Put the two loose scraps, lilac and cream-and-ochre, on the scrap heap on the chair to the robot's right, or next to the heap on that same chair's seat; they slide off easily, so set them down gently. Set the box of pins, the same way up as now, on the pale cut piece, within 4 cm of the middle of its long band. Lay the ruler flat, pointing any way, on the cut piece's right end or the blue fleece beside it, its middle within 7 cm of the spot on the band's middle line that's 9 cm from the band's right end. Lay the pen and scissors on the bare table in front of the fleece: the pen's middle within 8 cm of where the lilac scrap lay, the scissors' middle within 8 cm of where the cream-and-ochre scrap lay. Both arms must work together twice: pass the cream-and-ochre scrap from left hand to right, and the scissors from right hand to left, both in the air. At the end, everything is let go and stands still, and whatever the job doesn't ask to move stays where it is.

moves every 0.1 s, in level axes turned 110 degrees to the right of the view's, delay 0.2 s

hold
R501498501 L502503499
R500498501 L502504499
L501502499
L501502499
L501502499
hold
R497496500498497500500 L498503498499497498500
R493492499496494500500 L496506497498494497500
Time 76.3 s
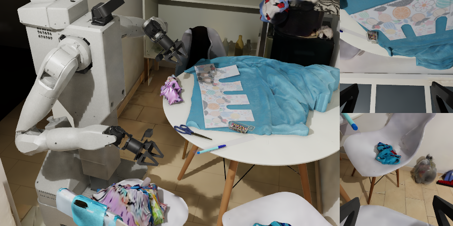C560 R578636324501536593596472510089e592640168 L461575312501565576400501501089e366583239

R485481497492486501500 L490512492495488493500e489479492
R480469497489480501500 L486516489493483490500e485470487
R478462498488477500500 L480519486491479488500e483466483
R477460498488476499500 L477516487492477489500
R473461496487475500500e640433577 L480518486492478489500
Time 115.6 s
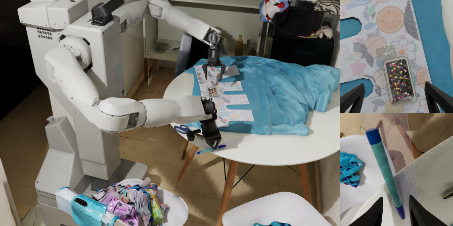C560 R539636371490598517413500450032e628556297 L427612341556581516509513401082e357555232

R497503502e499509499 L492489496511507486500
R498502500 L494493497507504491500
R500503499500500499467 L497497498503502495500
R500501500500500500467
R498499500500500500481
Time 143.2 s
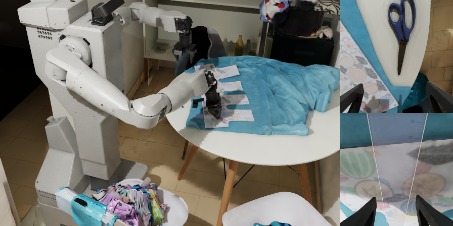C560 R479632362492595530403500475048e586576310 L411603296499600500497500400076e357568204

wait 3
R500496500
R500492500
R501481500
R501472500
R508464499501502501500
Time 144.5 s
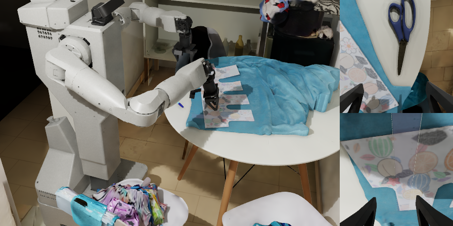C560 R488615357495595530402500482048e595568310 L411603296499600500497500400076e357568204

R548473486501510500500e545473489
R546474486501510501500e543469488
R536477492501507500500
R524482496501504501500
R510494497
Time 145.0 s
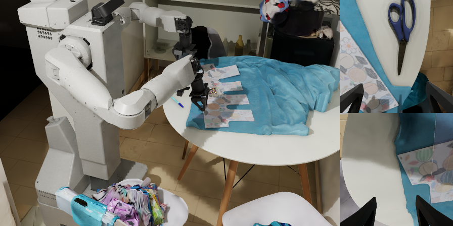C560 R509604350499595531400500498048e612560306 L411603296499600500497500400076e357568204

R503499498e504489500
R500502498e501490501
hold
R499493502
R500496501
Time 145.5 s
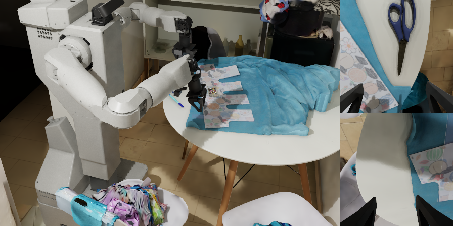C560 R513603349500595530400500500048e617557304 L411603296499600500497500400076e357568204

hold
hold
hold
hold
hold
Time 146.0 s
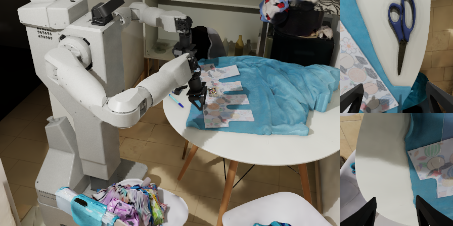C560 R512602349500595531400500500048e617556304 L411603296499600500497500400076e357568204

hold
hold
hold
hold
hold
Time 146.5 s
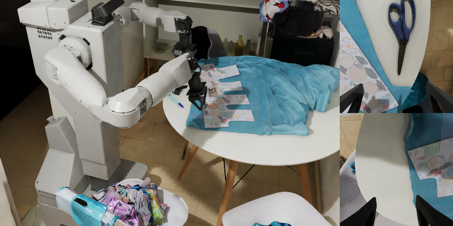C560 R512602349500595531400500500048e617556304 L411603296499600500497500400076e357568204

hold
hold
hold
hold
hold
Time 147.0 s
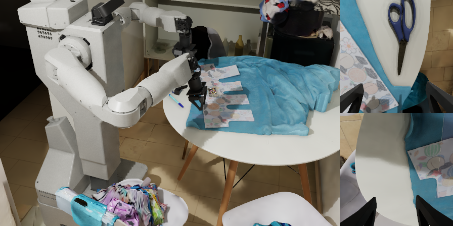C560 R512602349500595531400500500048e617556304 L411603296499600500497500400076e357568204

done
